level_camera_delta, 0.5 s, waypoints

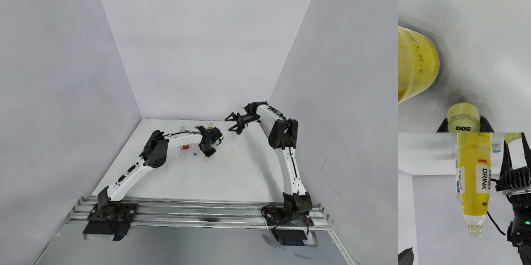R 202 488 642, -94 34 -8, 8 -2 -100, 101. L 69 645 526, 14 95 29, 60 15 -79, 29. Camera 676, 1 66 75, 100 -1 0

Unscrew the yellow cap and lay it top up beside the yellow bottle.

R500498499500500504501 L505513505500500499520
